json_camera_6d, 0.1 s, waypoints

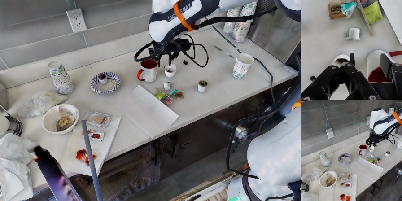R 62 -169 888, 4 58 81, -99 14 -5, 46. Camera 747, 0 -63 -78
{"arm": {"position": [0.062, -0.169, 0.888], "rotation": [0.138, 0.804, -0.578, -0.990, 0.136, -0.047], "gripper": 0.046}}

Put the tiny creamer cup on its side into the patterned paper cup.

{"arm": {"position": [0.086, -0.114, 0.946], "rotation": [0.167, 0.817, -0.552, -0.986, 0.146, -0.081], "gripper": 0.047}}
